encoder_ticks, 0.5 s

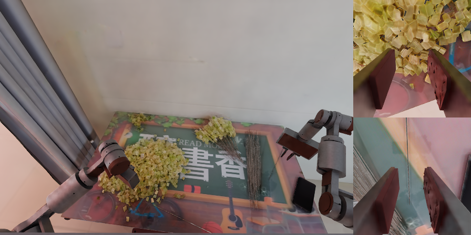R joints 131 -71 -71 -59 1 103 14, 515 -574 107, 0 0 -100, -65 -76 0, 22. L joints -99 -88 140 -106 -9 110 -17, 379 227 97, 0 -1 -100, -58 -82 0, 30. Torso joints 168. Base. Camera 61 0 884, 68 0 -73, 0 -100 0
3537,1242,1239,1378,2064,3224,2207,22,923,1048,3640,839,1949,3295,1851,30,168,0,0,2048

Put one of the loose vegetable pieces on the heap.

3537,1242,1239,1378,2064,3224,2207,21,1053,1137,3718,714,2012,3271,1918,31,168,0,0,2048
